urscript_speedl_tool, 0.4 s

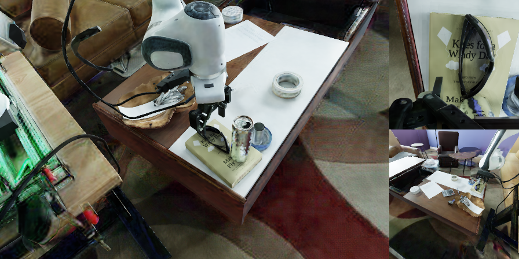R -8 591 479, 1 100 -2, 69 1 73, 80. Camera 716, -8 79 61, 99 10 0

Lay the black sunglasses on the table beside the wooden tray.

speedl(in_tool([0.000, 0.000, -0.002, 0.01, 0.00, 0.00]), a=5)
rq_move(21)
